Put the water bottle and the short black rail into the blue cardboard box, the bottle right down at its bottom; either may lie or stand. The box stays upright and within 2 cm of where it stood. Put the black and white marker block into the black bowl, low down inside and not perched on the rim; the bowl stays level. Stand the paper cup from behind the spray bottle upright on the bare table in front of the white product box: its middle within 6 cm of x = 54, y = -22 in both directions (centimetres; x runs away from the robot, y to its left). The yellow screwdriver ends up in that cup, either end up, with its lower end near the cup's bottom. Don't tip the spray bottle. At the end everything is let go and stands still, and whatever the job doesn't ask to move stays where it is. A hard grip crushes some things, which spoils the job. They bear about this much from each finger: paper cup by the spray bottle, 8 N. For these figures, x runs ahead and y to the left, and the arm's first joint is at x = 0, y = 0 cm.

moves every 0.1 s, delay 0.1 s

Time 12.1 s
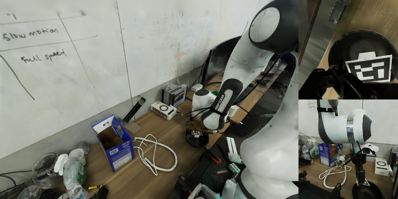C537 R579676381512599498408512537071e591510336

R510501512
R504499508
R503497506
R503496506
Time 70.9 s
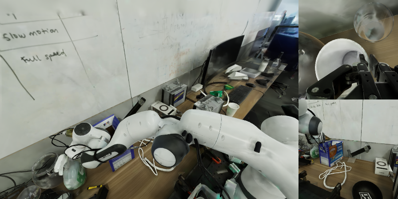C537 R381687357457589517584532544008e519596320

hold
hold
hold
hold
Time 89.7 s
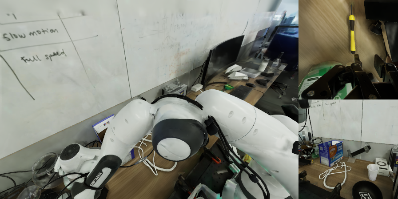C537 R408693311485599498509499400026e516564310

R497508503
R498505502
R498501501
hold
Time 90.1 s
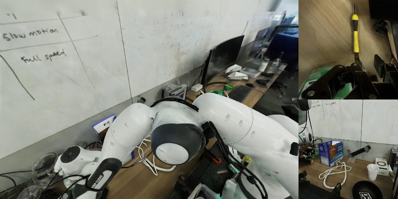C537 R407696311485599499508500400026e515566310

R500497500
R501498500
R502499500
R503499499
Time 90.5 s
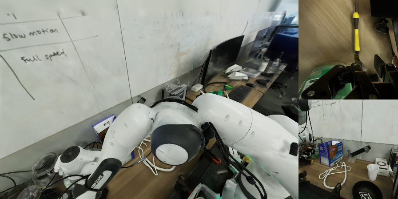C537 R406695311484599499509500400026e515567310

R503499499
R503499499
R503499499
R503499500
R499507500499497501500
R496515501499494503500
R493523503499493504500
R491529504499492505500
R490530506498494504500
R489528507498496503500
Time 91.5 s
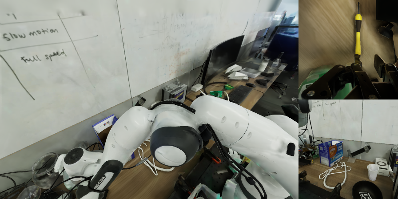C537 R407701312482598499513501401026e515570311

R488522506498497503500
R488516504498498503500
R488510502498498503500
R490506501498498502500
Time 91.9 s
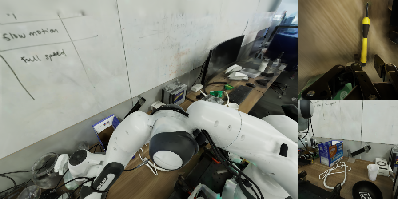C537 R406706313482598498514501401026e515576311

R491503500498498502500
R492502500498498502500
R493503500498498502500
R494503500
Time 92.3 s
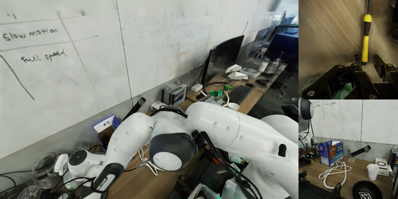C537 R405706313481598498515501401026e515577311

R495503501499498501474
R497503501499499501474
R498502500500500500476
R499501499500500500486
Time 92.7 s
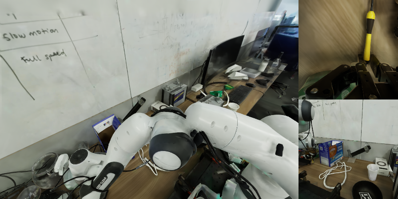C537 R404707314480598497516500401011e515579312

R501498498500500500489
R501498498500500500489
R501498498500500500489
R501498498
R501498499
R501498499
R501498499
R501498499
R501498499
R502498499
R502498499
R502499499
R502499499
R502499499
R502499499
R502499499
R502499500
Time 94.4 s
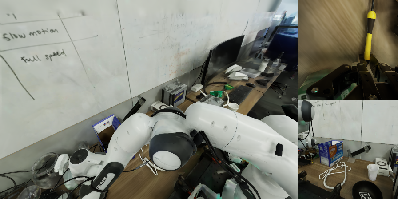C537 R404707313479598496516500401011e515579312

R502498500
R501498501
R501499501
hold
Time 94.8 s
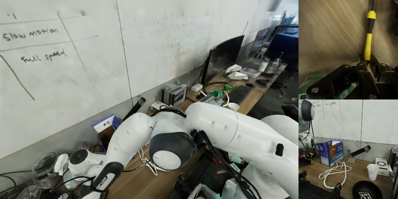C537 R404707313479598496516500401011e515578312

hold
hold
R502492500
R503484498
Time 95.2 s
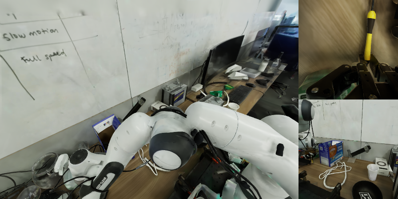C537 R404706313479598496516500401011e515576312

R504473497
R504465497
R505455498
R505448498
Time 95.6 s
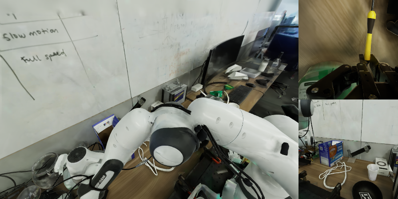C537 R403696312478597497517501401011e516568312

R507440499
R509434498499501497490
R510427496499501497490
R511422494498501497490
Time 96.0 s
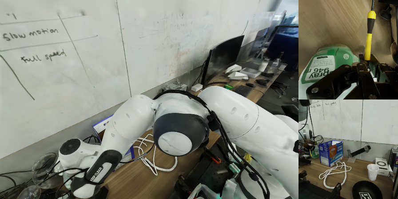C537 R402680313477597498517502401011e519556312

R512416491498501497490
R513413490498502497490
R524416498500509497490
R535420505502516498490
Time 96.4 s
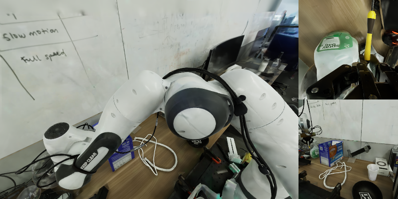C537 R404651313477597500512503401011e527537310

R554438519505527499490
R569454532509536500490
R580469540512542501490
R583477541513544503490
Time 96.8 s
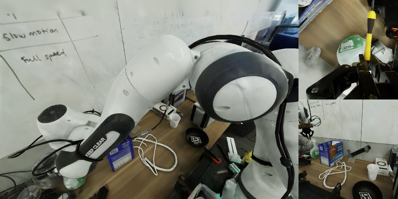C537 R418638323479597514482510402011e537523306

R582481540513545504490
R580482539513546505490
R577483540513545505490
R575484542513545504490
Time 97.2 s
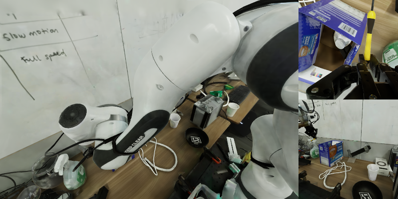C537 R446634340489592537434521428011e551511300

R572486545514544504490
R570487547514543504490
R567490550514542504490
R565493551514541503490
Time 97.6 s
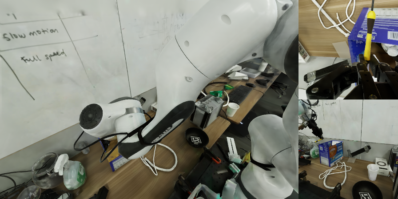C537 R469632355507587549408525469011e558507300

R562496554514540503490
R559499556515538503490
R556503558514537502490
R555506560514536502490
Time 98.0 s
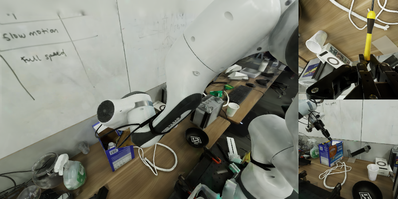C537 R488633369524582552403524507011e560506303

R552511563514534502490
R549516565514533501490
R547520567513531500490
R545521568513531500490
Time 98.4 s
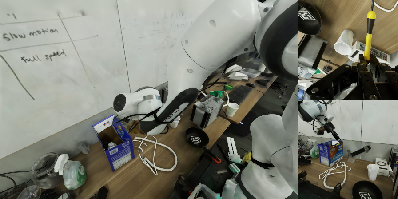C537 R511639388542578547414518547011e557509308

R542522570513531500490
R540523571513531500490
R538525571512531500490
R537527572512530500490
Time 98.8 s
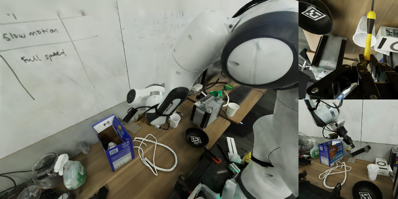C537 R530645406556574538435511575011e550515316

R533526570511528500490
R529526567511526500490e468547542
R518522556509520500490
R509518545507515500490
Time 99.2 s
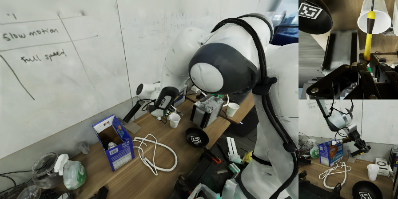C537 R544651422564572528458503591011e545523324

R496513529504508499490
R487509517503503499490
R482506510
R482504507
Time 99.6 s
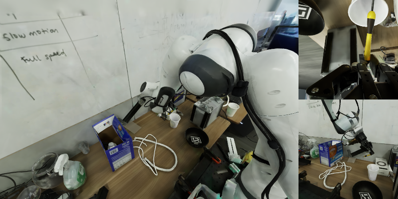C537 R546653426565571526463500593011e543527328

R483503507
R484503507
R486503507
R490502506
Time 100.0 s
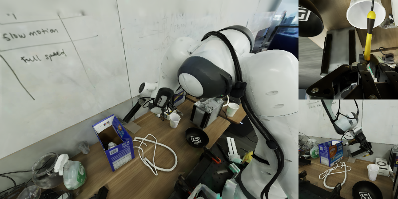C537 R543653427565571527462500593011e541528328

R495501506
R498499504
R501498502
R501498500
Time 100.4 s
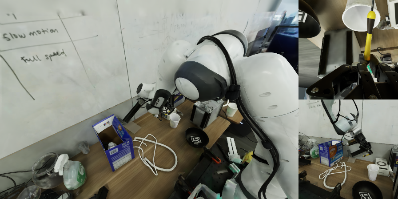C537 R542654428566570527462499593011e540530329

R501498498
R500499497
R500499497
R500499497
R500499498
R500498498
R501498498
R501498498
R501499498
R501499498
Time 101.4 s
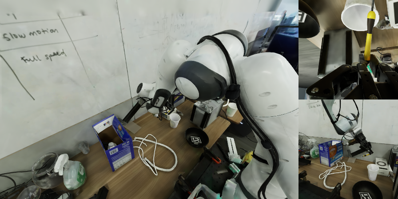C537 R542654429566570527462499593011e540530329

R501500498
hold
hold
hold
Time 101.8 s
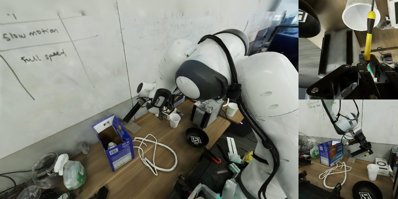C537 R542653428566571527462500593011e541530329

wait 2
R506500503502500493490
R513500506505500487490
R522500510509500478490
R527501517513499470490
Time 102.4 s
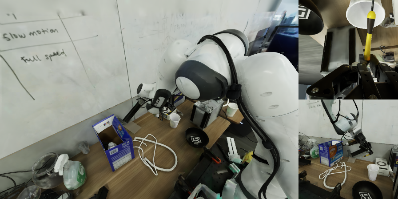C537 R545653426571566526463503593011e538532329

R527509523516499467490
R525516527517498467490
R515528526514497475490
R507535525512497482490
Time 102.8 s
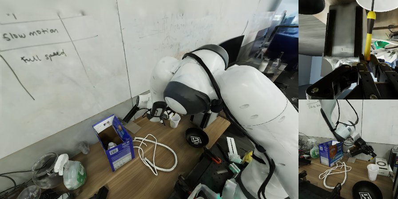C537 R555658428586540531464504593011e530546329

R500539522509497489490
R497539520508497493490
R495534517506498496490
R495532514505499498490
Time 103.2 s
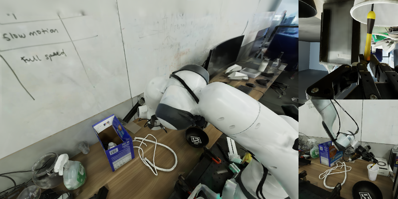C537 R555668430588533535462503592011e525558330

R496528512504500499490
R497525510504500500490
R497523509504500500490
R497523508504500500490
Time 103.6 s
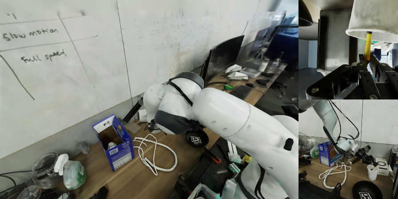C537 R555674431588532535462503592011e524564332

R497519508503500500490
R497515508503500500490
R498511508503500500490
R498509507503500500490
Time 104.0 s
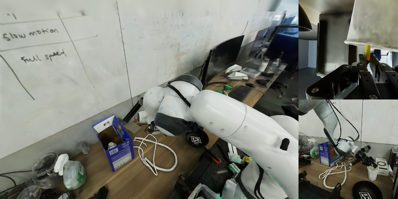C537 R555676432588532536462503592011e524566332

R498508507503500500490
R498507505
R499506504502501500514
R500503502501501500510
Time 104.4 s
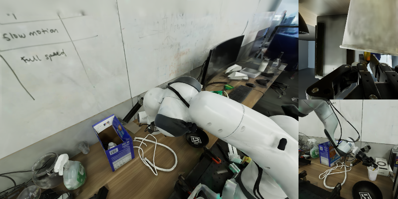C537 R555678433588531536462501592011e524568333

R500500500501500500510
hold
R500498499
R500497499
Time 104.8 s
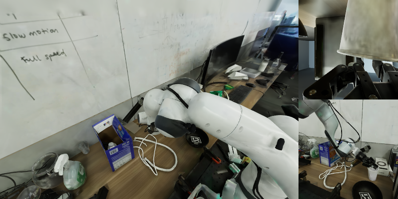C537 R554678433588531536462500593021e524569333

R500497499
R500497499
R500497499
R500497499
R500497499
R500498499
R501498499
R501498499
R502498499
R501499499
hold
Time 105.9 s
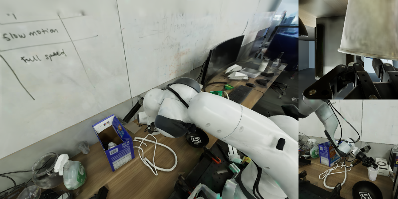C537 R554678433588531536462500593021e524569333

hold
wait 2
R494493499
R488486497
R482476493499500501500
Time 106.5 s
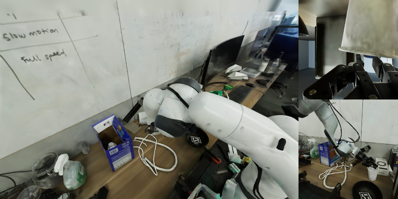C537 R553677433588531537462500592021e524567332

R479468490498500502500
R479458485494497510519
R480451481489495517519
R482444476485493526537
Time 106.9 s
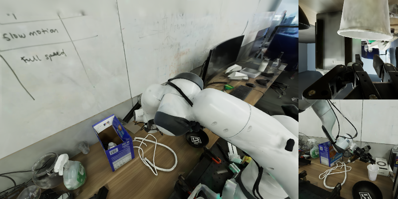C537 R546668431585537538459499591032e526556329

R484439472481491532528
R487439469480490534536
R489441467480490535527
R492453470483491529525
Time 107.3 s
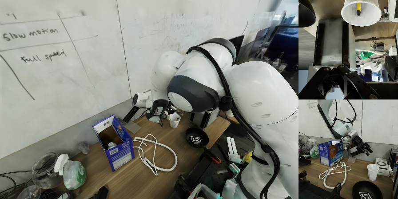C537 R540648424564568536451500587073e541527324

R494465476486493523516
R496481483491495515507
R496494490494497509500
R496502495496498505500
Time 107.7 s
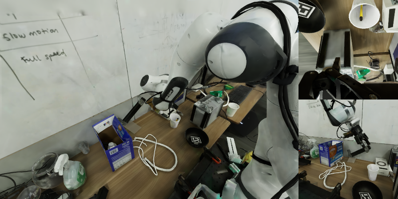C537 R540640419552579533447499585085e555514321

R496505500497499502500
R496504503
R497502505
R497501506
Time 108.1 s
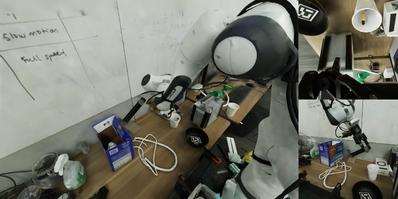C537 R539641418550580532446500584085e557513320

R498500507
R498500506
R498500505
R498501503
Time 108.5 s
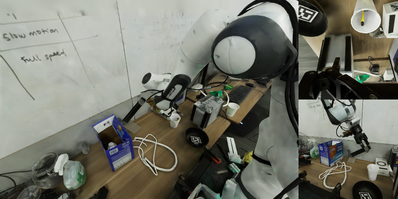C537 R539641419549581531446500584085e557513321

R499502501
hold
hold
hold
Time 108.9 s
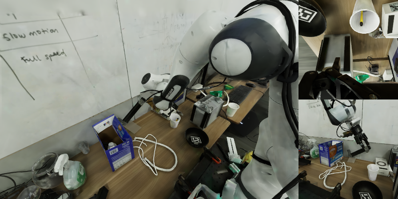C537 R539642419550581531446501584085e556513321

hold
hold
hold
hold
